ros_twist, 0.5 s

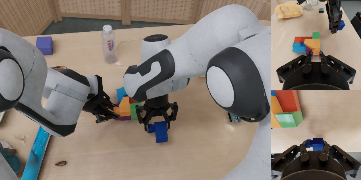R 338 -99 61, -39 0 -92, -4 -100 1, 55. L 423 40 49, 0 -65 -76, -100 1 -1, 23. Camera -152 37 1078, 53 -7 -84, -13 -99 0

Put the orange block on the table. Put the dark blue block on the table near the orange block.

right_twist: {linear: {x: 0.000, y: 0.001, z: -0.028}, angular: {x: 0.00, y: 0.00, z: 0.01}}
right_gripper: {position: 0.015}
left_twist: {linear: {x: 0.000, y: 0.000, z: 0.000}, angular: {x: 0.00, y: 0.00, z: 0.00}}
left_gripper: {position: 0.000}
